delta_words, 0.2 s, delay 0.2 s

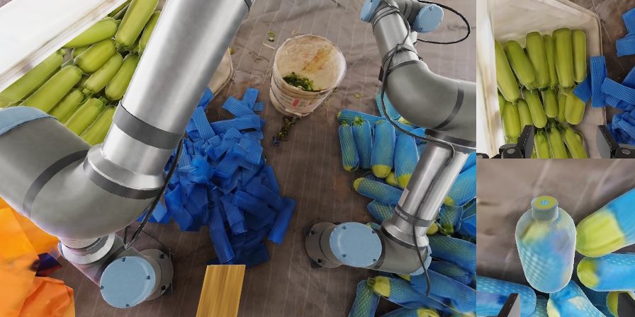R 709 806 609, 31 78 -54, 95 -26 17, 88. L -84 379 526, -25 94 23, 70 34 -63, 61. Camera 920, 7 94 33, 100 -7 0

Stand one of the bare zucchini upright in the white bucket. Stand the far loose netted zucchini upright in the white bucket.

L right 5 down 144 away 4 tipaway 1 cw 1 tipright 4 open 1
